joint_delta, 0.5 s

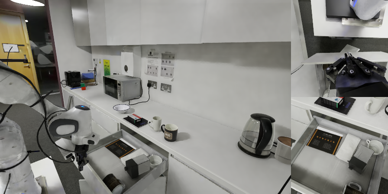R joints 1 -29 -32 -172 -24 137 -9, 242 -115 -14, -14 2 -99, -5 100 3, 1. Camera 83 -775 578, 65 70 -30, 74 -67 2

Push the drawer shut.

R523636474514502624503500
